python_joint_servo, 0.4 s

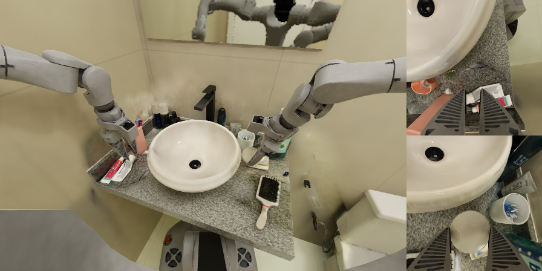R joints 17 -63 -118 -122 64 -53 6, 269 -188 86, 32 18 -93, 89 -39 23, 83. L joints -36 64 143 -107 -5 7 -57, 254 329 106, 12 0 -99, -86 50 -10, 30. Base. Camera -226 26 594, 78 0 -63, 0 -100 0
right.servo_j([0.289, -1.106, -2.061, -2.123, 1.120, -0.926, 0.104])
right.gripper.move(0.083)
left.servo_j([-0.632, 1.123, 2.491, -1.869, -0.086, 0.117, -0.996])
left.gripper.move(0.030)
base.move(0.000, 0.000, 0.000)

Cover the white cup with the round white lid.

right.servo_j([0.249, -1.005, -1.930, -1.995, 1.286, -1.045, -0.010])
right.gripper.move(0.072)
base.move(0.000, 0.000, -0.001)
